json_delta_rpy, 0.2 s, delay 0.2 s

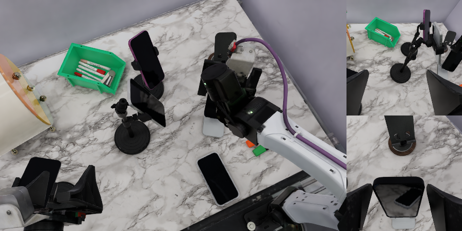R 375 -294 168, 71 -48 -52, -57 -82 -2, 89. L 264 129 340, 92 -36 -13, -32 -91 26, 90. Camera 121 -16 853, 30 -15 -94, -41 -91 1

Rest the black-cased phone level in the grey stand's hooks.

{"right": {"position": {"x": 0.1, "y": -0.7, "z": 0.1}, "grip": 1.00}}
